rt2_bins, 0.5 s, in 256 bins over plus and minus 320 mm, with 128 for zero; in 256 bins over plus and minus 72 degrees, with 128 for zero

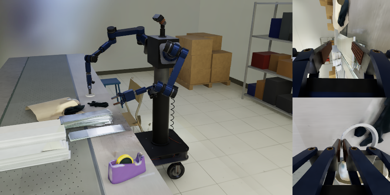R 583 -261 82, 1 0 -100, 0 100 0, 5. L 431 132 116, 96 -1 -27, -27 0 -96, 48. Base. Head 0 47. Camera 785 2102 874, -29 -89 -34, -95 31 0

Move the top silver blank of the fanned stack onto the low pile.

0 128 128 128 128 128 128 255 131 127 118 129 119 129 203 128 128 128 128 128
